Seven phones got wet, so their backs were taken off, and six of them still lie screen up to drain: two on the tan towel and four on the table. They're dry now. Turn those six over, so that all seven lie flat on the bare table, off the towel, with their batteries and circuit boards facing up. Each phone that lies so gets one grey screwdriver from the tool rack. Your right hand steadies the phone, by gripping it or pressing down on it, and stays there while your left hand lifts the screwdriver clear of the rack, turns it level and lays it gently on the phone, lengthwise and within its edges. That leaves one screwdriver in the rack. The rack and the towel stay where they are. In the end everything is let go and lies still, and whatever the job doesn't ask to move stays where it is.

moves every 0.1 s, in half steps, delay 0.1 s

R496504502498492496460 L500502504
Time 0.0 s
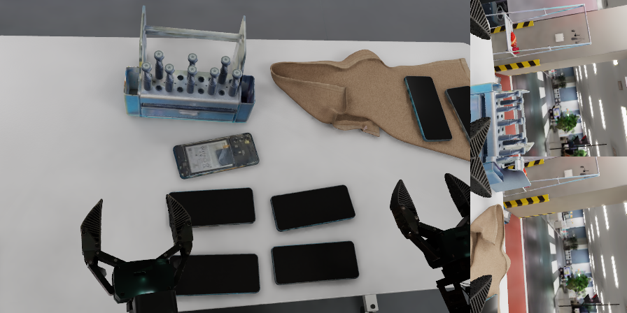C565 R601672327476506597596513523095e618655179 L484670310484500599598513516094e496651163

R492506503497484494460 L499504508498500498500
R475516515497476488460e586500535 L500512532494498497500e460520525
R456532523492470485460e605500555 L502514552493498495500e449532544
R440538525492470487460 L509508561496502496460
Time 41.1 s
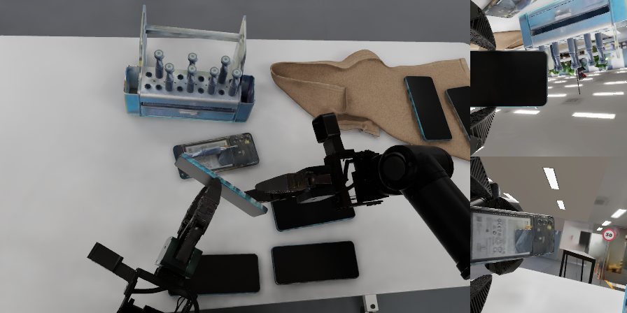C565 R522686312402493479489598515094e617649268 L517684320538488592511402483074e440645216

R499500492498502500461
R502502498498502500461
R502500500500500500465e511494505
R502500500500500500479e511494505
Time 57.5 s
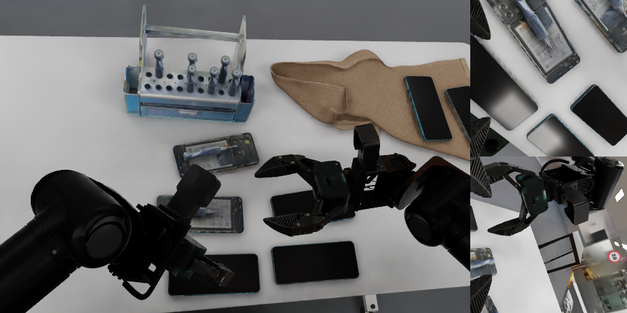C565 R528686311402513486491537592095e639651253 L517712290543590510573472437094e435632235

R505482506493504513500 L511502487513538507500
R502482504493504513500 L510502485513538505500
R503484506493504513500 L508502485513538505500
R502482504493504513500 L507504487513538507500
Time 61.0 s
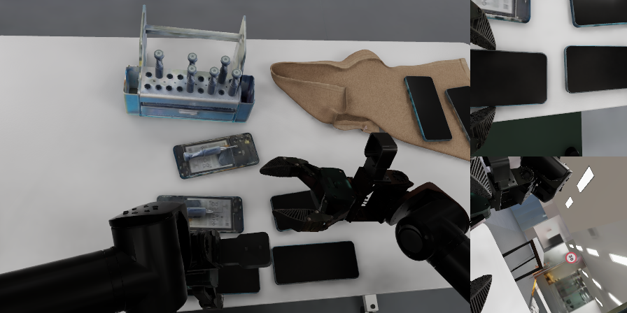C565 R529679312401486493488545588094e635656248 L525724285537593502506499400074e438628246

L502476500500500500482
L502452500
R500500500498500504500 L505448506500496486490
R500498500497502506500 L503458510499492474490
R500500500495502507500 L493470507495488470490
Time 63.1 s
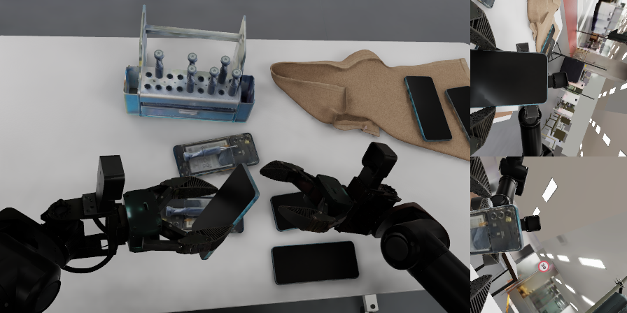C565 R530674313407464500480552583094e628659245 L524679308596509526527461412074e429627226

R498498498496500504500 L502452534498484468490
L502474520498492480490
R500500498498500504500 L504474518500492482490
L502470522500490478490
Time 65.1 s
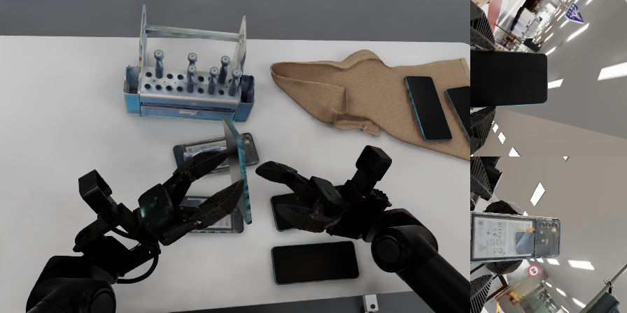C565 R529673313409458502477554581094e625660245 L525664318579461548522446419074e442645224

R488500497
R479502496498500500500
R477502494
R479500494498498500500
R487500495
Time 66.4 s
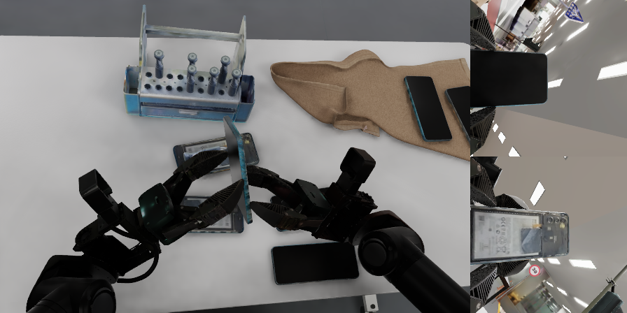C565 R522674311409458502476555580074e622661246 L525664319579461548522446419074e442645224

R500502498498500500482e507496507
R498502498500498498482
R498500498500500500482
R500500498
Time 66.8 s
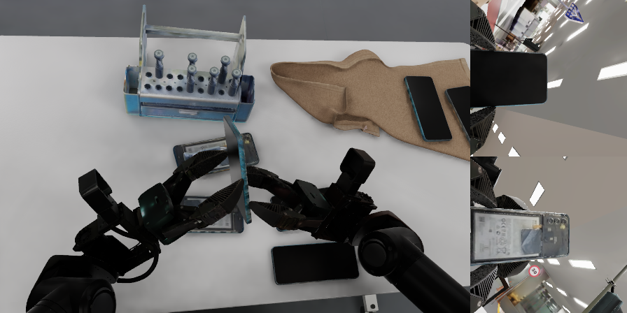C565 R522674311409458502476555580074e622661246 L525664319579461548522446419074e442645224

hold
L498500500500500500521
L498500500500500500521
L498502500500500500518
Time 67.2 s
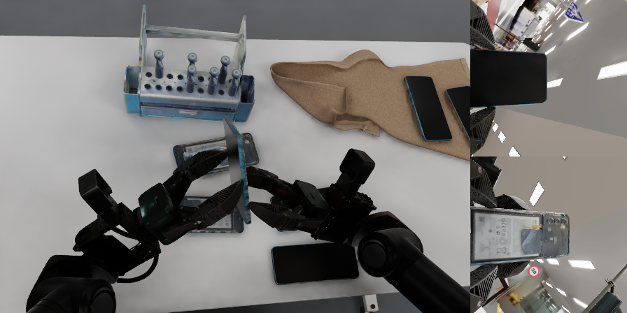C565 R521674311409458502476556580074e623661246 L525663318579461547522446419084e441645224

L496502500498500500510
R515498508 L484504498
R530496513 L471504493
R531500511507500487490 L461510496497490510500
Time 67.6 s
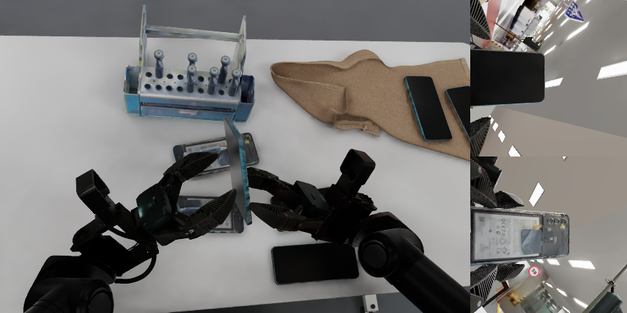C565 R524674311409458502476556579074e625660247 L523664317579461547521446419095e440643222

R527502509513498474490 L456512503494482521500
R520504498517494470490 L451516513493478527500
R515508490519494468490 L447520526491476527500
R508516483517494468490 L448524536493478525460
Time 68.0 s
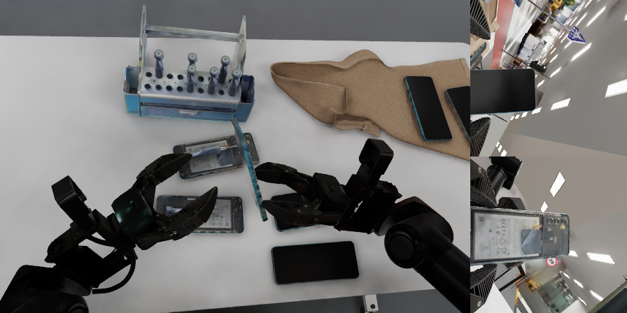C565 R528677312402478498486552584074e634656248 L513668321576478561543447427094e434636219

R506518479517494470490 L450524542492478523460
R502512484512494481490 L465516532496484517460
R498514482510494481490 L470514536496486515460
R493526477513496474490 L465524548494480519466
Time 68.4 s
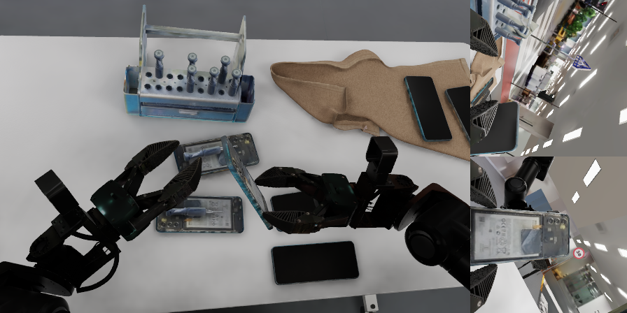C565 R529682308400497493492547588074e642652249 L505673328569491572559451436050e431632218

R496516478512496481490 L470516540496484517476
R493520475512494479490 L472518539496484517487
R489532471515494472490 L466528552494478521495
R491518477512494481490 L476518539496484515500e506508501
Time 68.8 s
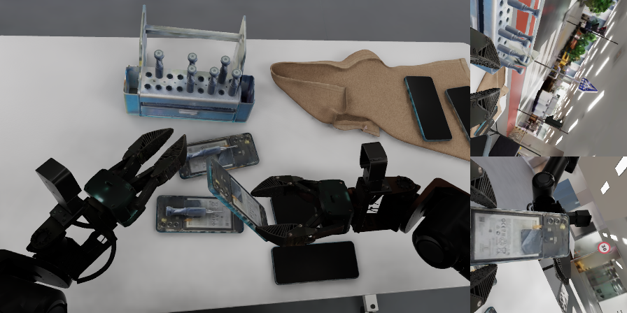C565 R528688303402516491498540592074e646649249 L498678338559503581574458448027e431632220

R487522473512494481490 L478518541496482515500
R482536468517494470490 L472530553492474519500
R477540458519490468490 L478530557490474521500
R475538458519490470490 L482524556492474523500
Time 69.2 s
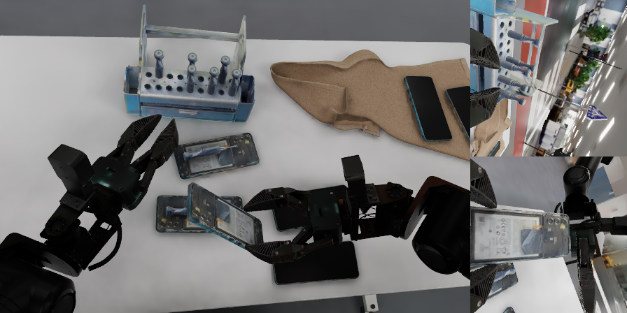C565 R525696297407536489501531595074e647647251 L493683348543514589587466463026e433635222

R476542462517492468490 L487522550492472523500
R474540463517490468490 L495522545490472521500
R470536467519490470490 L499518542490474519500
R473534471519490472490 L500512538492474519500
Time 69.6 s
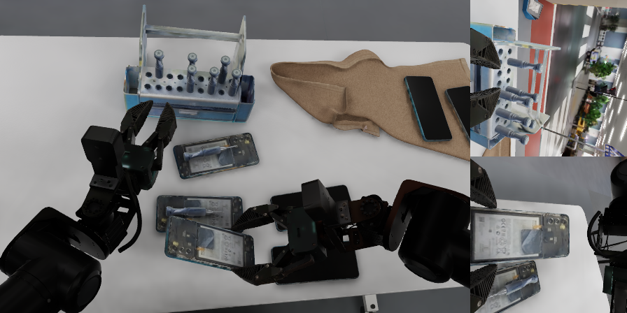C565 R521707291420559491503518598074e644646255 L490689357520526594597480485026e437638228

R479518478510492485490 L504504522495484513500
R482514486511494487490 L506502517495488509500
R489522493512496481490 L498508518493484513500
R482516486510492483490 L504504520493484511500
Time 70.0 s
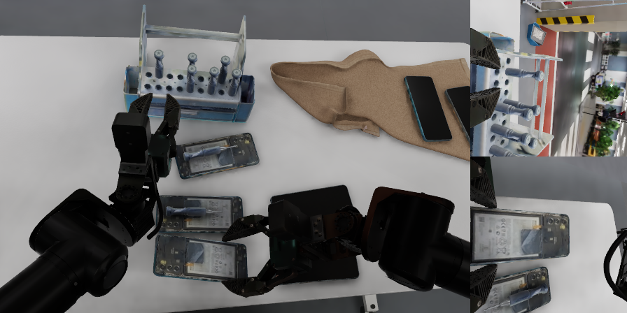C565 R519713287430571493501511599074e639647259 L491690362505532595599488498026e441641233

R485508492509494491490 L501504512495490507500
R492508497509496491490e480506504 L497500510497490506500
R496512498507498489490 L495504509495488509500
R491508495507496491490 L501502510497490506500
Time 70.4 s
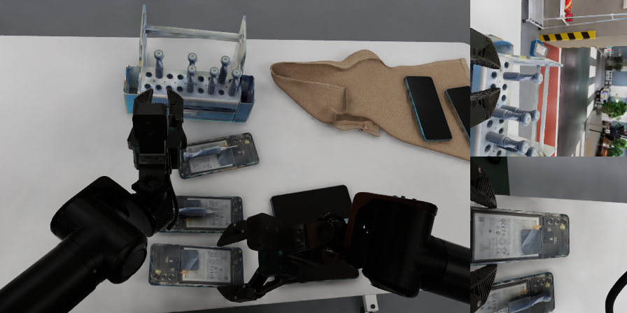C565 R518716286436577495499506600074e634648262 L491691364496536593600494507026e444642237

R494510497507496491490 L499500510497492506500
R494510501507496491490 L497504508495490509500
R492508501507496491490 L497500510497490506500e519512512
R496504502503498494490 L501502506e513510505
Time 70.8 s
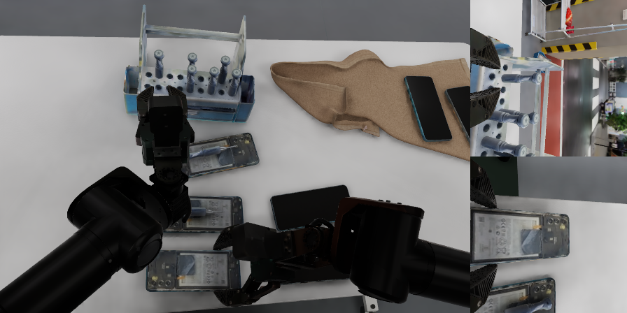C565 R518719285442582497496502600074e631648263 L491691365488537592599499513026e447644239

R496498502 L496502502
R498498504 L494504499
R496498502 L496504498
R496498502 L496504498
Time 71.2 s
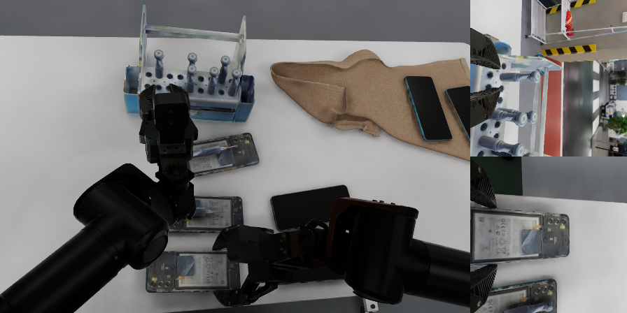C565 R517719285443582497496501600074e629648264 L491691366487537592599499514026e448645240

R498496502 L496502498
hold
hold
hold
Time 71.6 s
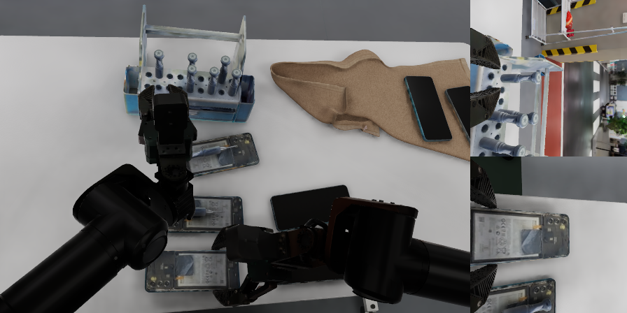C565 R517718285443582497496501600074e629648264 L490691366487537592599499514026e449645241

hold
R500506500502500498490 L496504519
R500512500 L494508535
R500514500502500496490 L494506539
R502514500 L495502529
R500510500502500496490 L497500525
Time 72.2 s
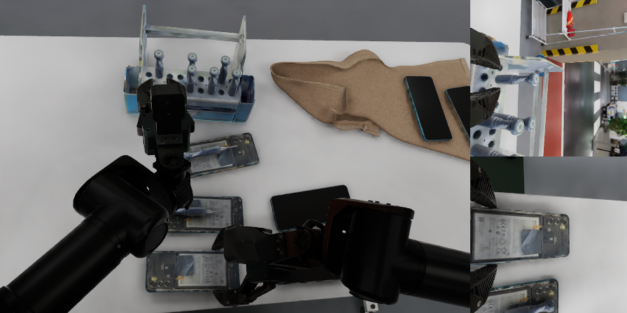C565 R517720285445583497496501600074e628649264 L489693371487538592599499515026e451645243

R500510500 L498498522
R498510500 L498496520
R500510500502500498490 L498498518
R500510500 L498498518
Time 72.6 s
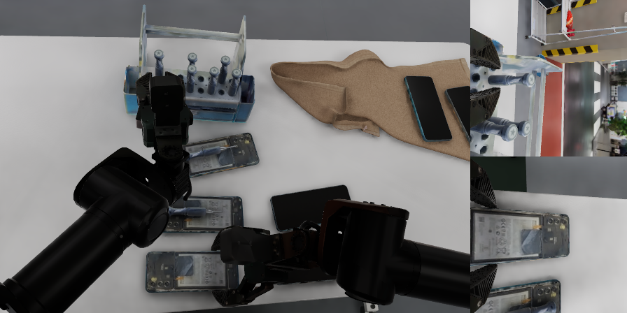C565 R518722286446584498496500600074e627649265 L488694375487538592599499515026e453645245

R500506498 L499496512
R500508500 L501494506
R500510500 L502496504
R502510498 L502496504500502500474
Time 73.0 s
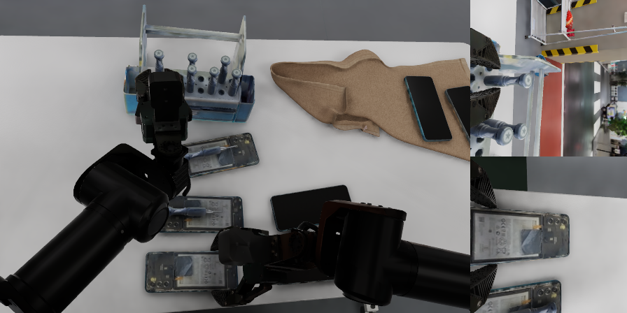C565 R517723286446584498496500600074e626649265 L488694376487538592599499515026e453645246

R504506498 L503496506500502500474
R504506498 L502496504500502500482
R502506498 L500498502500500500488
R502506498 L500498502500500500488
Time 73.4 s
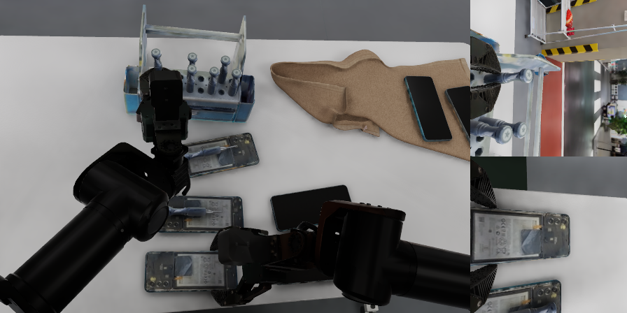C565 R517723286446584498496499600074e626649264 L488693376487538592599500514013e453645246

R504504498 L500498502500500500488
R502504498
hold
L500480502
R502504498 L500464502
L500440502
L500428500
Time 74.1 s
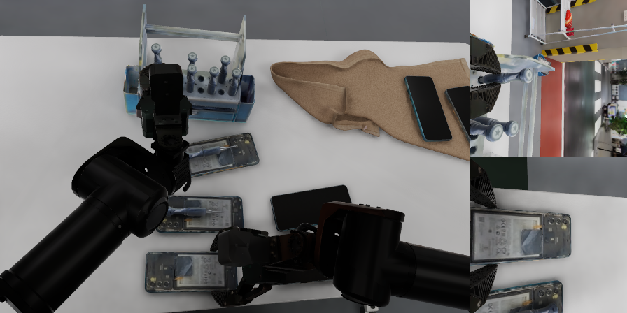C565 R517724286446584499496499600074e626649264 L488687377487539591599500514013e452643247

L502446500
L503474490495494491490
L505494475488488479490
L506494465485486473490
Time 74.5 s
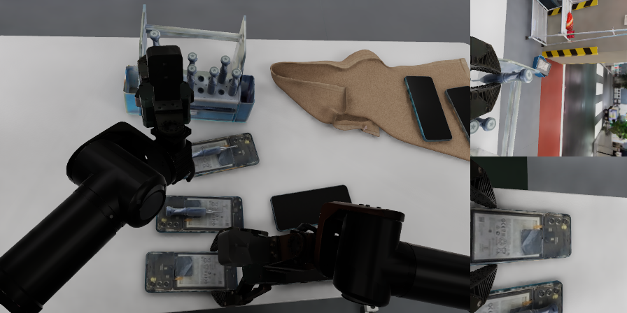C565 R517724286446584499496499600074e626649264 L488680375486543589598493519013e449641247

L503500455483484472490
L504506447483484470490
L506508443483484470490e498520468
L505514435483484472490e498522462
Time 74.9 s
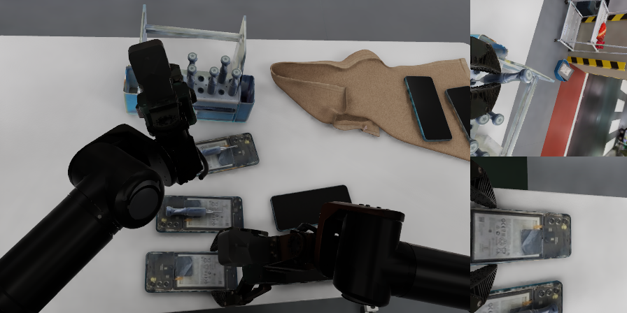C565 R517724286446584499496499600074e626649264 L488680365486556581591476533013e448642243

L508518429483484470490
L510522424481484472490
L508522425481484474490
L508516449488490483490
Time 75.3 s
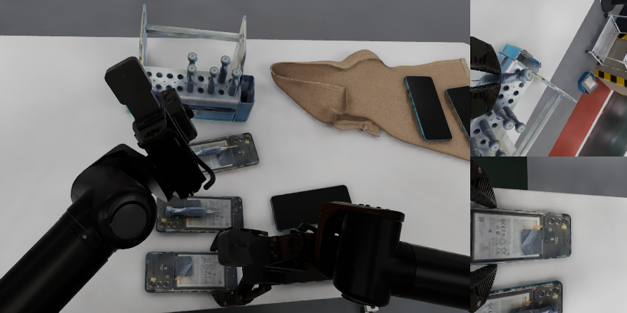C565 R517724286446584499496499600074e626649264 L490683351490569572580463547013e447645236

L506518449488492485490
L509522437486488479490
L508522441488490483490
L511522440486490483490
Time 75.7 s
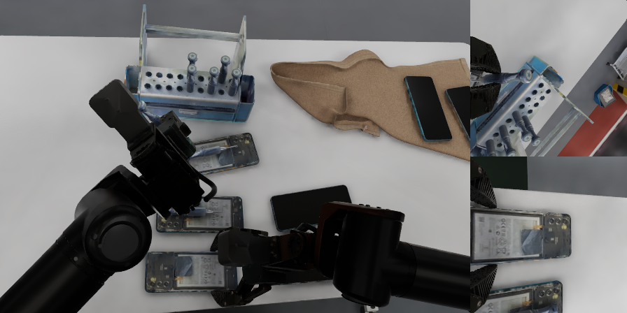C565 R517724286446584499496499600074e626649264 L492687341493576565572458556013e446647230

L513524432484488480490
L513522440486490481490
L511524438486490483490
L513524432484488482490
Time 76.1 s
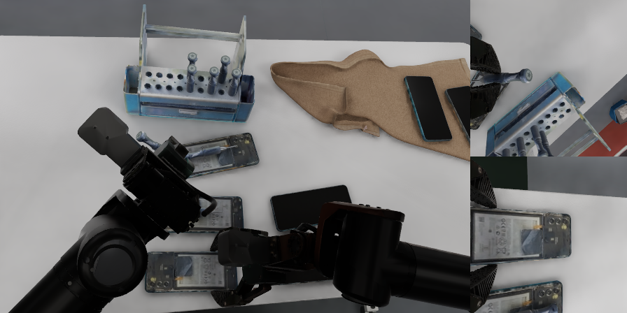C565 R517724286446584499496499600074e626649264 L494690329499582557561455566013e445648223

L513526436486488481490
L515524438486488481490
L519526432484488482490
L517524438484490484490
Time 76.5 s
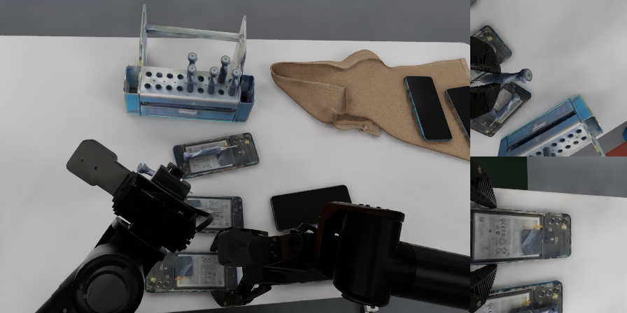C565 R517724286446584499496499600074e626649264 L496695317505587548548456576013e445649216

L519526437484488482490e491494471
L519526434484486480490e491492469
L520524443486492485490
L520526443484490484490
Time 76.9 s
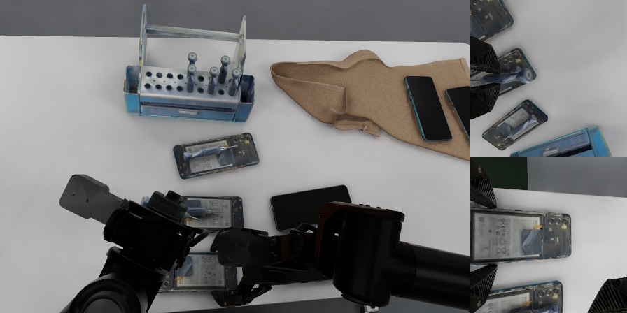C565 R517724286446584499496499600074e626649264 L500700305512591539536459584013e444649209

L521528439479484478490
L519522452484488484490e494494481
L519524456484488484490e492492485
L521528451484486482490
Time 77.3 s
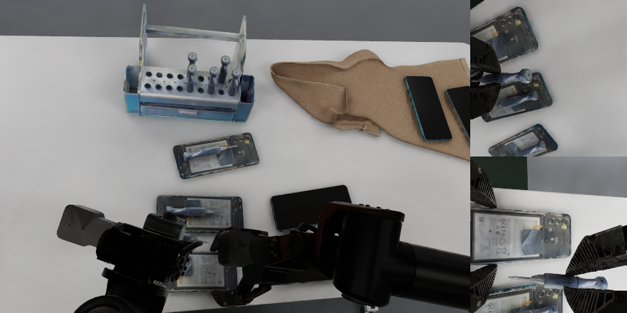C565 R517724286446584499496499600074e626649264 L503704296521593531522465591013e445649204

L516524460487488487490
L513520470487490487490
L513522474486488485490e497496494
L509526475487488487490e493494495
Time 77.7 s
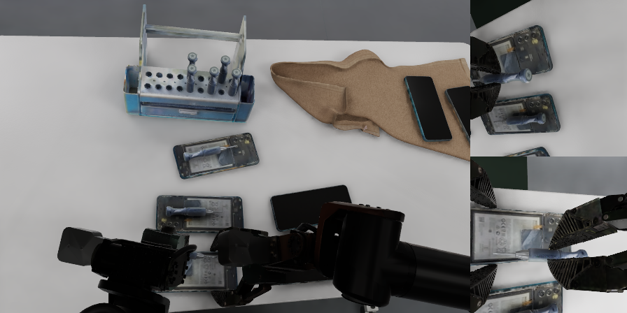C565 R517724286446584499496499600074e626649264 L506709290529593524509472596013e445649202

L506518479491494493490
L504516485491494493490
L505518489491492491490
L503518492491492493490
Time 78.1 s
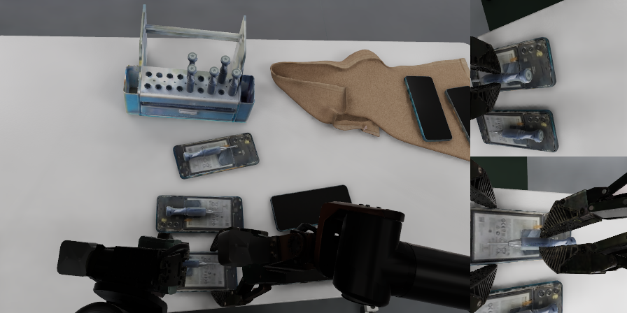C565 R517724286446584499496499600074e626649264 L507712288533592520503478598013e445649201

L501518492491492493490e494496503
L503516492491492493490e492494505
L501516494493494495490
L503510494496496496490
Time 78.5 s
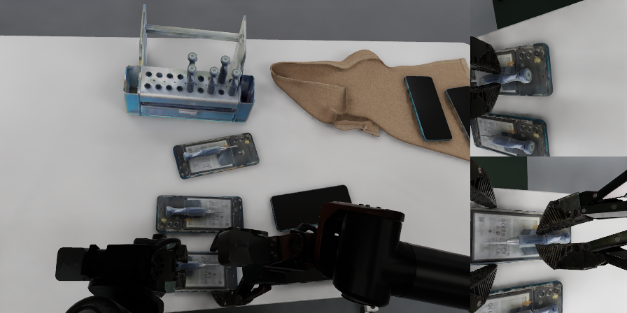C565 R517724286446584499496499600074e626649264 L507715287536592517497483599013e445649201

L501506494
L501502494
L502502496
L502502496
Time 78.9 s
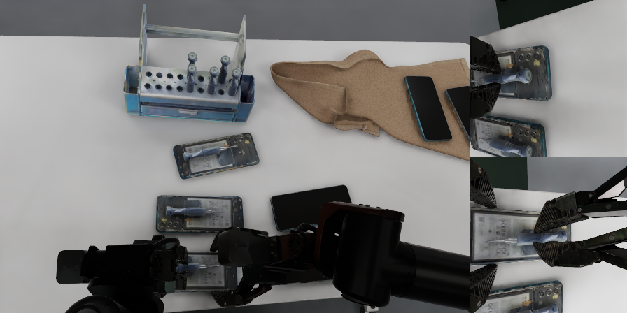C565 R517724286446584499496499600074e626649264 L507716286537592516496484599013e446649201

L502502496
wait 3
L500502500
L500506500500498498490
L500506502500498498515
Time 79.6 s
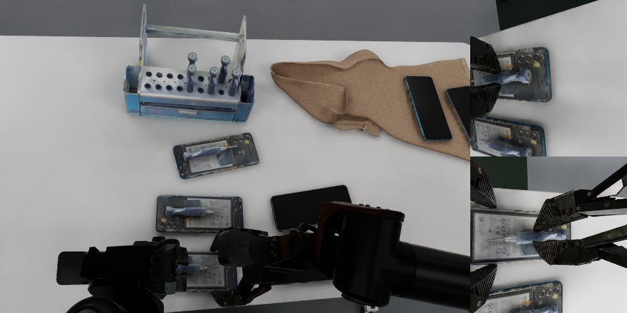C565 R517724286446584499496499600074e626649264 L508716286537591517495484599013e446649201

L500504502500500500515
L500502502500500500512
L500500500500500500506
hold
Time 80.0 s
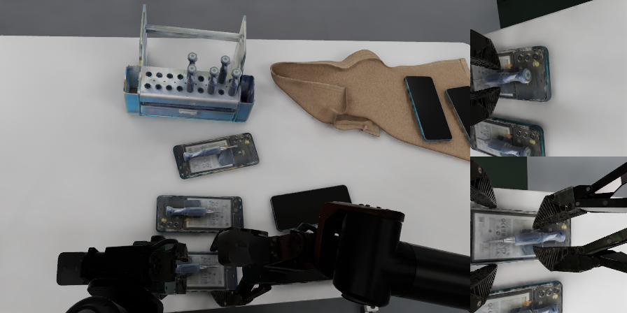C565 R517724286446584499496499600074e626649264 L508717286537591517495484599025e446650201

hold
hold
R500500500500500498521 L494476499
R500500500500500498521 L489450495
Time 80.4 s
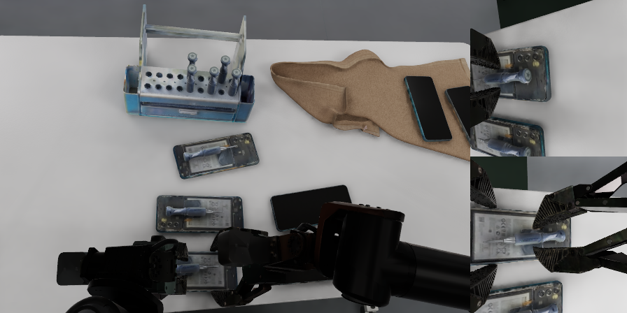C565 R517724286447585499496499600075e626649264 L507715286537591516495484599026e445649201

R498498502500500500518 L492452499506514503500
R497494506500500502510 L498470500511526505500
R507476505 L500480502513532507540
R515456504 L503480508517534508540e464464522
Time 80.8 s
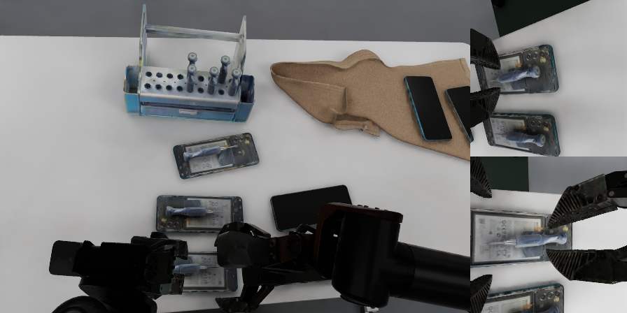C565 R518723285447585498496500600094e627649264 L507708286537591516511478597034e440644202

R515456508497500506500 L507484511517536508540e469468530
R511466509493500513500 L511488511515538508540
R524474513494500515500 L514492517513536509530
R528470513492500517500 L516494520513536509519
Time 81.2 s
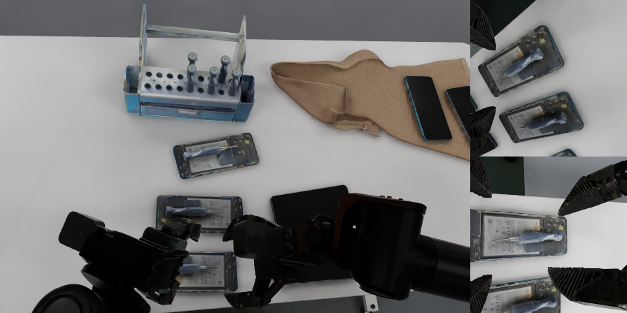C565 R521716286441580494495503600094e634646264 L509705288537591518537468587086e436640207

R536470518490500515500 L520496520515536508508
R539468522492500515500 L521498522515536508500
R541468526492502515500 L525502523513536509500
R547470527491502513500 L527502527513536509500
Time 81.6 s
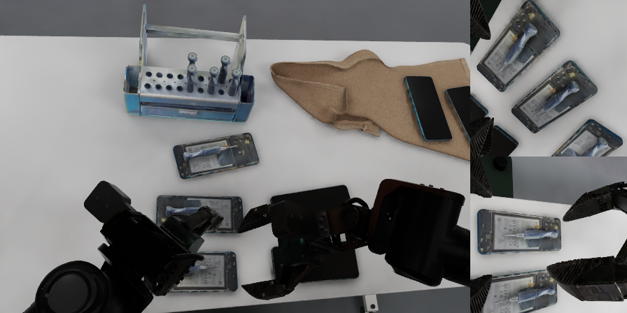C565 R528709289432572489494510599094e644642261 L514704293536592517561463570094e437641215

R550470531491502513500 L533502527513536507500
R552470532491504513500 L535502526513536507500
R552470534493504513500 L537504528513536509500
R552468534493504513500 L537506528513538509500
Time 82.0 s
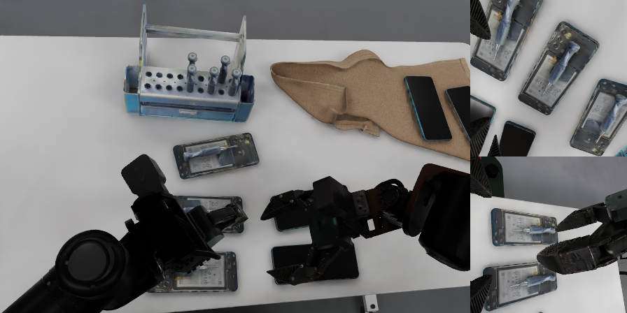C565 R537702295425564485493515599094e653638258 L522705297536592516579461548094e441643225

R554468534493504513500 L542506530513538507500e523502562
R554470534493504513500 L542506530513536507500e525500564
R552472534493504513500 L544506529513536507500
R550472535493504513500 L545508529513536507500
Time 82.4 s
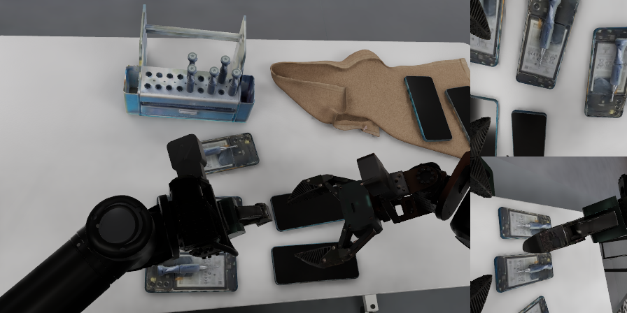C565 R547695301418555483493519598094e659634255 L531706302536592515590461521094e447644237

R550472533495504511500 L545508529513538507500
R550472533495504511500 L545508529513538507500
R546472531495504513500e509500487 L545508529513536507500
R544476531495504511500e507502487 L547508527513536507500
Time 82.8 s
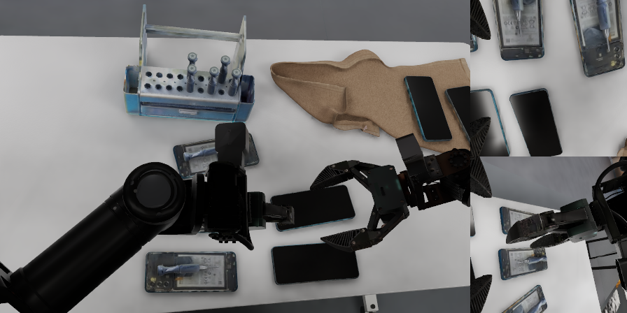C565 R556689307414547483493523597094e662632253 L541708308536592514593465492094e455644249

R540476530495506511500 L547508525513538507500
R537474528495506513500 L547508525513538507500
R539480524495504511500 L545508525513536507500
R537482524495504511500 L543508523513536507500
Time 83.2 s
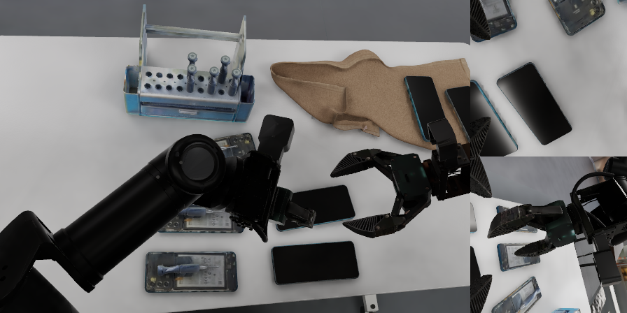C565 R564685311410539483493526596094e663631251 L551710312536592512588471463094e465641260

R531480523497506510500 L543508521513538507500
R528482521497506510500 L543508521513538505500
R526482517497504510500 L538508520513536505500
R524484517497506510500 L534508518513536507500
